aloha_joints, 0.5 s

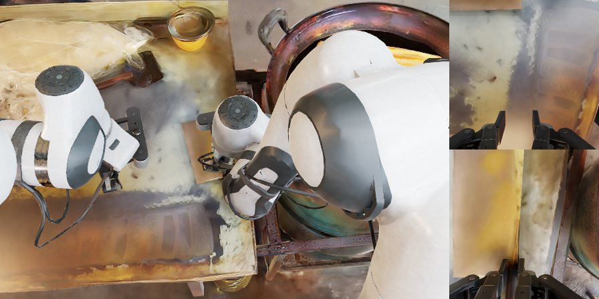R joints 11 25 10 -142 -41 174 42, 439 -25 31, 16 5 -99, 30 -95 0, 17. L joints 5 -15 -11 -165 -4 150 70, 346 219 149, -1 0 -100, -95 -31 1, 38. Camera -3 -42 970, 47 3 -88, 6 -100 0
[0.089, -0.264, -0.198, -2.881, -0.074, 2.618, 1.214, 0.42, 0.184, 0.432, 0.177, -2.472, -0.718, 3.031, 0.738, 0.19]

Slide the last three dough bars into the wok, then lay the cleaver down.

[0.089, -0.264, -0.198, -2.881, -0.074, 2.618, 1.214, 0.42, 0.200, 0.476, 0.162, -2.432, -0.772, 3.041, 0.786, 0.00]
